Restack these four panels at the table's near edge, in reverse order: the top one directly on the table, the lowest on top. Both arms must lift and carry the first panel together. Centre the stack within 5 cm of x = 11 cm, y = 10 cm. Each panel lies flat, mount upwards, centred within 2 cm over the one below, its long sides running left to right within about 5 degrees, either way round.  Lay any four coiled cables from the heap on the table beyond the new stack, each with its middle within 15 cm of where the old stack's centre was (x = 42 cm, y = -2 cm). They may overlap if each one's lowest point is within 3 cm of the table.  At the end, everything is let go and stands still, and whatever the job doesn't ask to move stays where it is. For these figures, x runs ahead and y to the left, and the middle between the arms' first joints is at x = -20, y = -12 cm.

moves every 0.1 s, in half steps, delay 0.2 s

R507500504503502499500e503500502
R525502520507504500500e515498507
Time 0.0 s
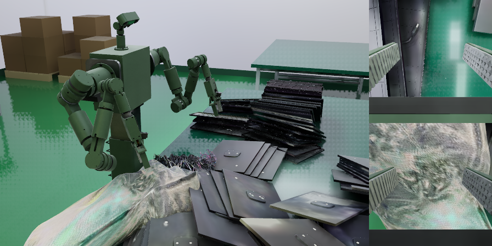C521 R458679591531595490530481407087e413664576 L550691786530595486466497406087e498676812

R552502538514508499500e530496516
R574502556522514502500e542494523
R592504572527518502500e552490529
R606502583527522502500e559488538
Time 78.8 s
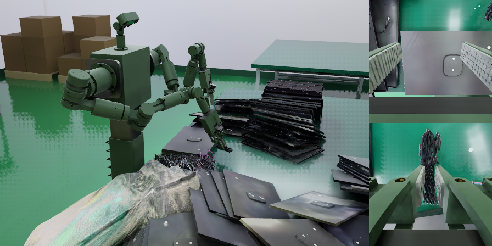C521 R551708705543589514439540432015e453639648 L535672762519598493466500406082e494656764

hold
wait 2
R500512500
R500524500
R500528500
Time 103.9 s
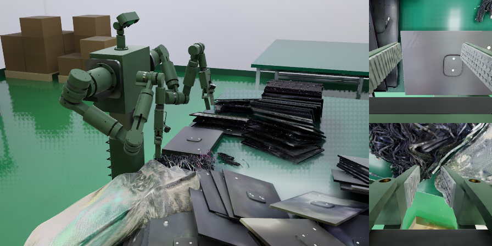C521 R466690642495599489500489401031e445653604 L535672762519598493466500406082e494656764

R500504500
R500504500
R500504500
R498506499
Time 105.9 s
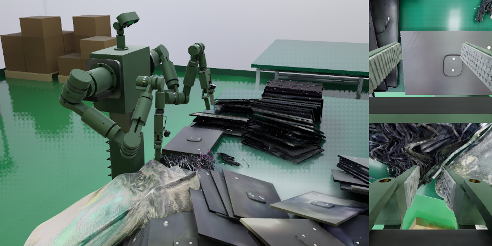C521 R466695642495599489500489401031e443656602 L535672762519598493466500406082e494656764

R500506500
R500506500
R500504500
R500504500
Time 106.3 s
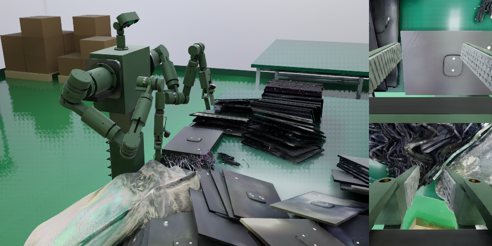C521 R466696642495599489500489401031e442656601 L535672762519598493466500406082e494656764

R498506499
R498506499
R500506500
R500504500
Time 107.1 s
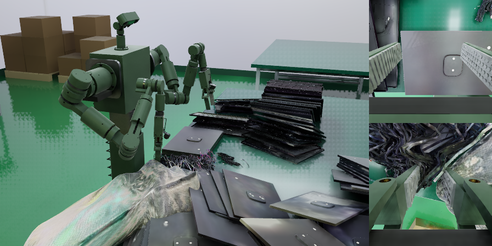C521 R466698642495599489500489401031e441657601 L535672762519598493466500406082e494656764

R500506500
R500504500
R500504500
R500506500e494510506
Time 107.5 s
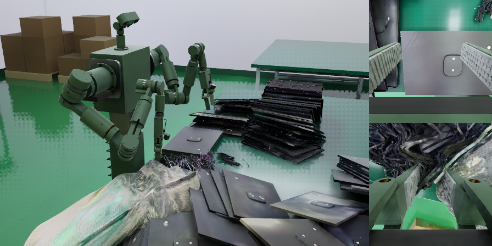C521 R466699642495599489500489401031e441657601 L535672762519598493466500406082e494656764

R500506500e494510506
R499506502
R498504499
hold
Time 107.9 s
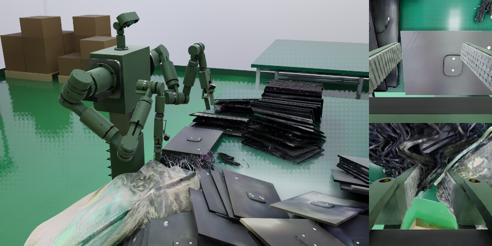C521 R466700642495599489500489401031e440658601 L535672762519598493466500406082e494656764

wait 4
R500502500500500500495
R500500500500500500495
R500500500500500500492
R502500501500500500492
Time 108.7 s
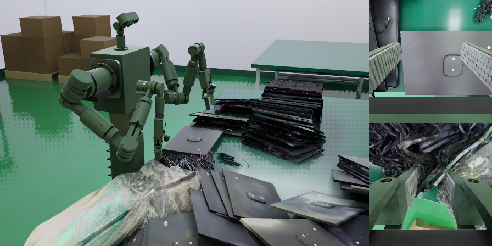C521 R466700641495599489500489401026e440659601 L535672762519598493466500406082e494656764

R500500500500500500492
R500500500500500500492
R500500500500502500492
R500500500500500500493
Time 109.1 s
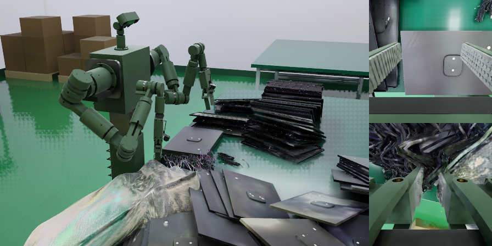C521 R466700642495599489500489401016e440659601 L535672762519598493466500406082e494656764

R500500500500500500494
R500500500500500500495
R500500500500500500495
R500492500500500500506
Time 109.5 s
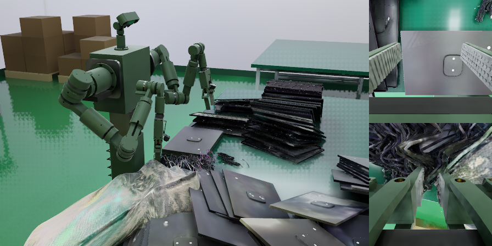C521 R466700642495599489500489401015e440659601 L535672762519598493466500406082e494656764

R500484500
R502490501
hold
hold
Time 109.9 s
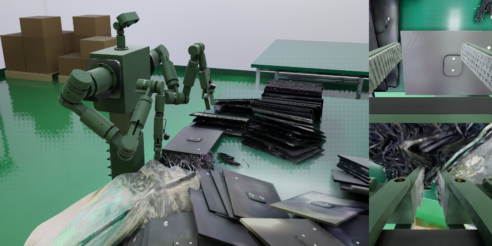C521 R466699642495599489500489401015e441658602 L535672762519598493466500406082e494656764

hold
R500468500
R500436500
R502428501
R502428501
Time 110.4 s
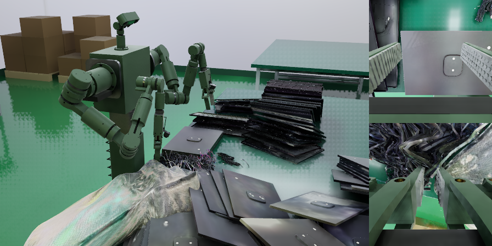C521 R466692641495599489500489401015e444655604 L535672762519598493466500406082e494656764

R515440509
R530456516e533450504
R535460516e531448502
R535458512
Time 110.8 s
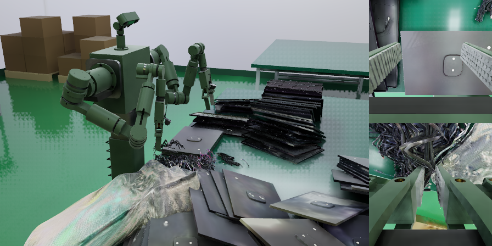C521 R469679643495599490500490401015e451647608 L535672762519598493466500406082e494656764

R518476509
R505494503
hold
hold
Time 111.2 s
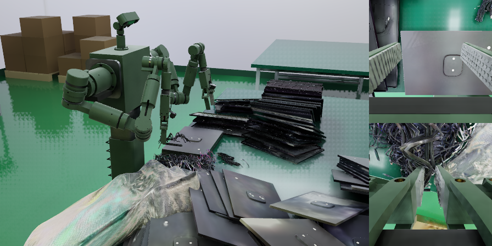C521 R473674645495599489500489401015e455641609 L535672762519598493466500406082e494656764

hold
R505502508503504499500e499502502
R520508533510512499500e501502510
R542516565517524499500e503504518
R564522588523534497500e504504528
R589528600525542494500e504506535
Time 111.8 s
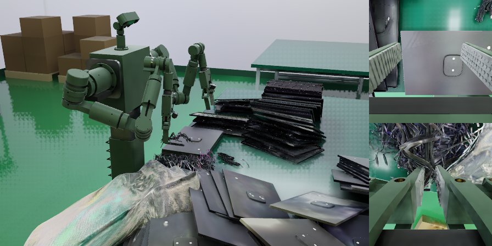C521 R478676653495600497490497401015e455641612 L535672762519598493466500406082e494656764

R613532603526548492500e503506542
R633538597525550489500e503506546
R648542580521552485500e501506549
R654546558516552482500e498506550
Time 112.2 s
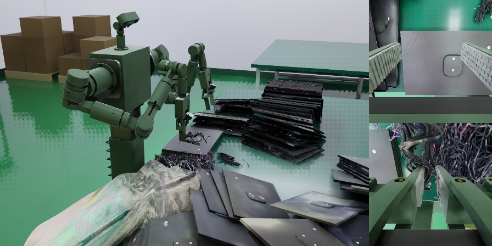C521 R503682675505598518457518412015e455642620 L535672762519598493466500406082e494656764

R650548537511546481500e498504550
R640550519507540481500e497502547
R623546505502534480500e495502544
R604540495500526481500e495502539
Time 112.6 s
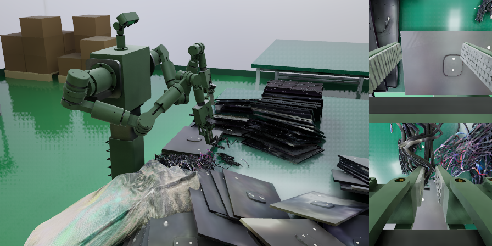C521 R537692684527594521433535435015e455643630 L535672762519598493466500406082e494656764

R580534492499520483500e496502530
R555526491498514487500e495502523
R531514495497508493500e498498515
R510504499e500496507
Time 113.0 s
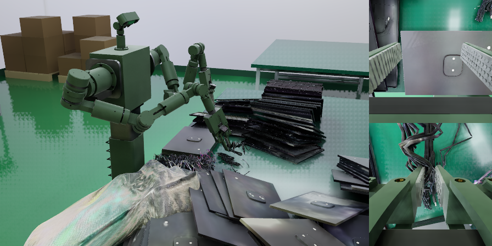C521 R555699682542589515428543445015e454643636 L535672762519598493466500406082e494656764

hold
hold
hold
hold
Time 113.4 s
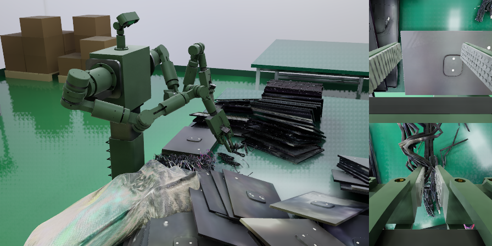C521 R556700682543589514428543446015e454644638 L535672762519598493466500406082e494656764

R500512500
R500524500
R498530499
R498530499
R500528500
R500522500
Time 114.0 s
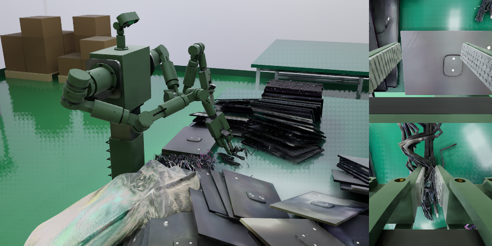C521 R556706682543589514428543446013e453645638 L535672762519598493466500406082e494656764

R500522500500498500506
R500526500
R498528499
R498528499
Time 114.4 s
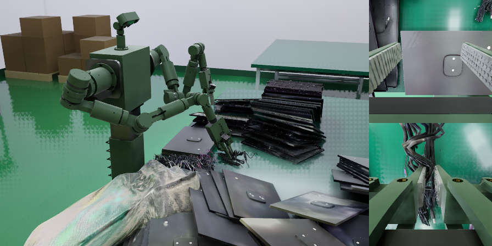C521 R556711682543589514428544446012e452647638 L535672762519598493466500406082e494656764

R498530499
R498524499
R500514500e502498492
R500510500500500500495e503496490
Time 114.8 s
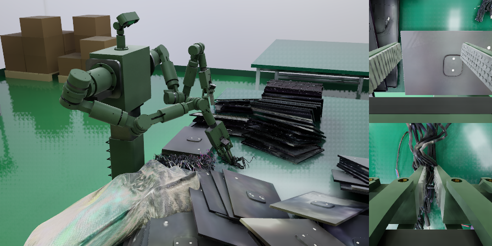C521 R556716682543589514428543446008e451649638 L535672762519598493466500406082e494656764

R500504496500502500522
R500502500500502500526
R500500500500500500525
R500500500500500500507
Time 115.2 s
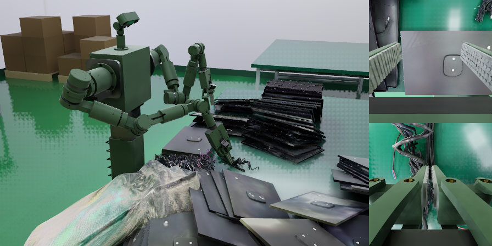C521 R556717682543589514428544446023e451649638 L535672762519598493466500406082e494656764

hold
hold
hold
R498482499500500500507
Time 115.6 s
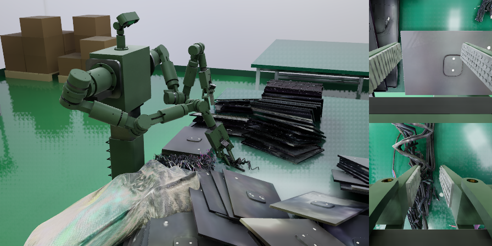C521 R556718682543589514428543446028e451648637 L535672762519598493466500406082e494656764

R497466498500500500507
R503436502500500500516
R511412504500500500513
R484414500501500498509
R451424489
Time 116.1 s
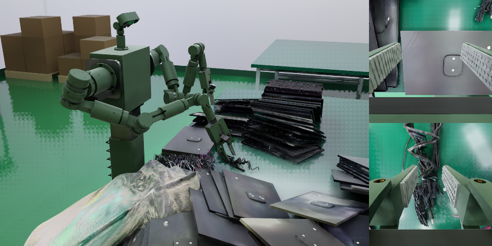C521 R557705682543589514428543446043e453646635 L535672762519598493466500406082e494656764

R441432485
R443432486
R471462494
R496492500
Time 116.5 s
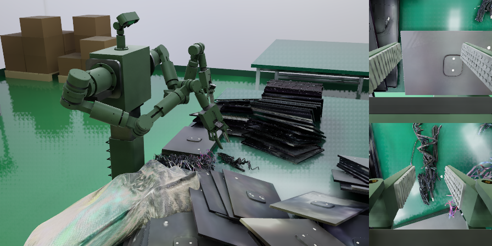C521 R545689680543589514428543446044e453647631 L535672762519598493466500406082e494656764

hold
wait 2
R490500501499498502500e501500498
R466504505500492507500e497506493
R434508512500486512500e492512486
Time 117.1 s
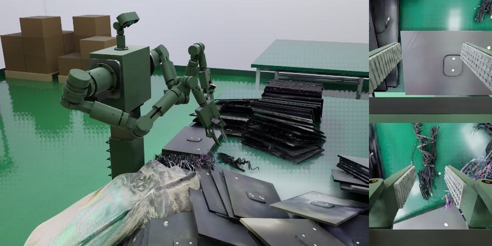C521 R543688680543589514428543446044e452648630 L535672762519598493466500406082e494656764

R402512515500480516500e489520479
R374514511498472520500e485526475
R354516503495466520500e481528470
R337516491492462521500e477532468
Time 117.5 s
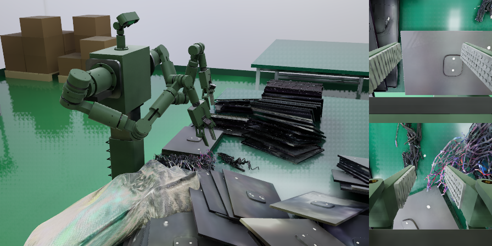C521 R522690682529594519433534434044e450651626 L535672762519598493466500406082e494656764

R329514474489456522500e476532467
R330512456486454520500e473530467
R341512442483454516500e472530469
R357510435483456513500e471528471
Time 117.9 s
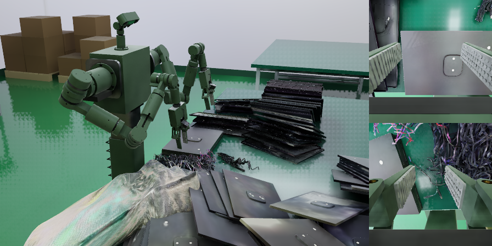C521 R485693676507598516453518413044e445657619 L535672762519598493466500406082e494656764

R379508429483460509500e474524473
R407506434485464505500e477520477
R433504448488474504500e483514485
R462502470493486503500e491508492
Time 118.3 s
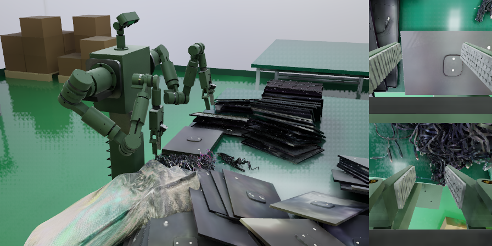C521 R459695662497600504481503402044e441662614 L535672762519598493466500406082e494656764

R487502490e498502496
hold
hold
hold
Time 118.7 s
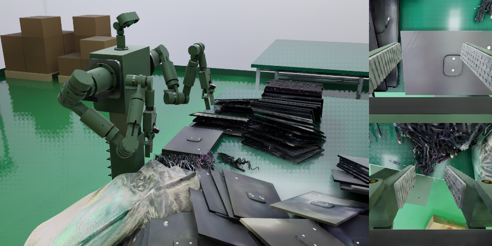C521 R454696658495600501487500401044e438664612 L535672762519598493466500406082e494656764

hold
R500512500500500500495
R500524500500500500495
R498528499500502500495
R499528497e491502476
R501528498e491500476
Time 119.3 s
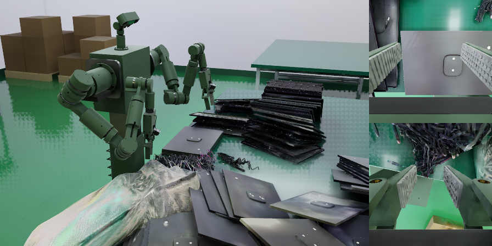C521 R454700658496600501486500401039e437665610 L535672762519598493466500406082e494656764

R502526497
R498520499
R498520499
R500526500
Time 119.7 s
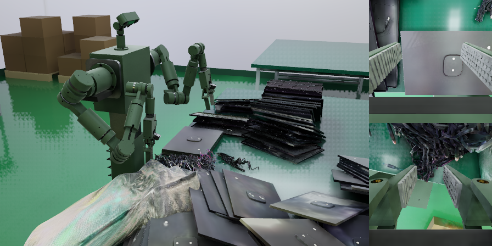C521 R454705658496600501486500401039e434666606 L535672762519598493466500406082e494656764

R499528497
R499528497
R500528500
R498528499
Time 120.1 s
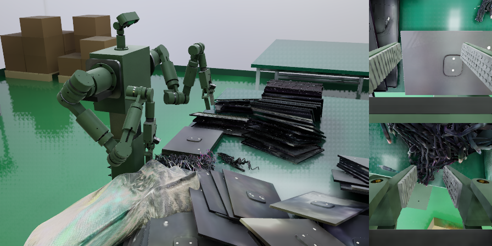C521 R454710658496600501486500401039e431668604 L535672762519598493466500406082e494656764

R498520499
R499512497
R501506498500502500495
R500502500500502500495
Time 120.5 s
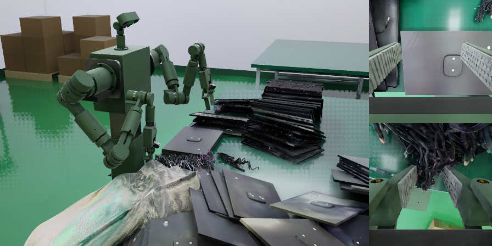C521 R454715658496600501486500401039e429669603 L535672762519598493466500406082e494656764

R500500500500500500492
R500500500500500500492
R500500500500500500492
R500500500500500500492
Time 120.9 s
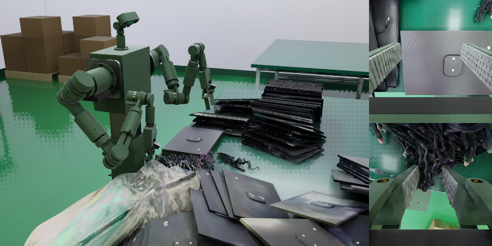C521 R454715658496600501486500401029e429669603 L535672762519598493466500406082e494656764

R500500500500500500492
R500500500500500500492
R500500500500500500492
R500500500500500500492
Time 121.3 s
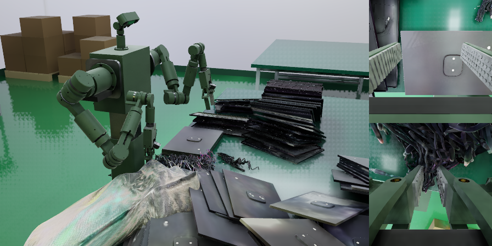C521 R454715658496600501486500401017e429669603 L535672762519598493466500406082e494656764

R500500500500500500493
R500500500500500500494
R500500500500500500495
R500500500500500500495
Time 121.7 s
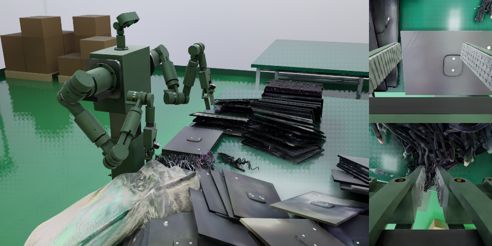C521 R454715658496600501486500401014e429669603 L535672762519598493466500406082e494656764

R500492500500500500506
R500484500
R502454501
R502426501
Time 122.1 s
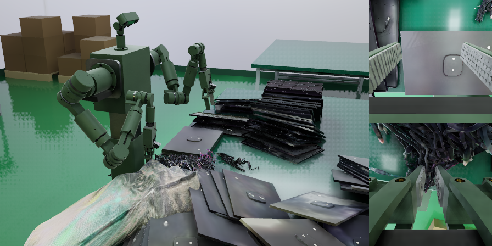C521 R454713658495600501486500401014e431668604 L535672762519598493466500406082e494656764

R521428512
R538438523
R541438525
R542438523
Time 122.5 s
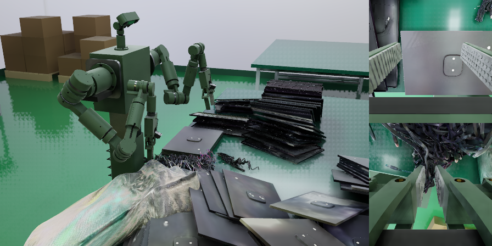C521 R458699660495600501486500401014e439662610 L535672762519598493466500406082e494656764

R542438523
R542438523
R540440522
R542440523
